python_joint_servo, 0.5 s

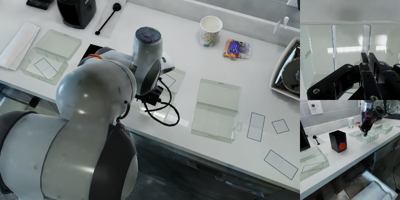R joints 18 1 -29 -139 5 141 3, 477 -87 55, 0 4 -100, 32 95 4, 5. Camera -1 -151 962, 45 4 -89, 9 -100 0
arm.servo_j([0.317, 0.026, -0.514, -2.427, 0.082, 2.455, 0.056])
arm.gripper.move(0.005)

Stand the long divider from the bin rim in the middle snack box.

arm.servo_j([0.318, 0.025, -0.513, -2.438, 0.085, 2.476, 0.057])
arm.gripper.move(0.000)
